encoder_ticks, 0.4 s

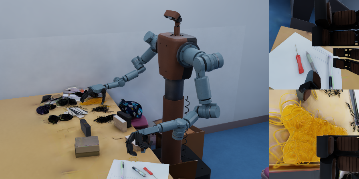R joints 123 -60 -129 -54 45 -15 -2, 525 -334 20, 2 12 -99, -97 26 1, 141, tips -82 -46 123, -124 -203 93, -99 -215 89, -14 -81 61, 5 -92 53. L joints -82 -76 -123 85 -115 -26 -47, 501 597 106, 2 44 -90, 88 41 22, 47, tips -74 75 107, -79 132 114, -56 144 113, -12 83 61, 8 91 52. Camera 937 1743 893, -32 -88 -34, -94 34 0
3446,1365,577,1435,2556,1880,2023,141,-82,-46,123,-124,-203,93,-99,-215,89,-14,-81,61,5,-92,53,1112,1178,653,3010,735,1750,1514,47,-74,75,107,-79,132,114,-56,144,113,-12,83,61,8,91,52

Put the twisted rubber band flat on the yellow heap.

3397,1380,610,1387,2567,1886,1996,145,-82,-46,123,-124,-203,93,-99,-215,89,-14,-81,60,5,-92,54,1112,1178,653,3010,735,1750,1514,48,-73,76,106,-79,131,114,-56,144,113,-12,82,61,8,91,52
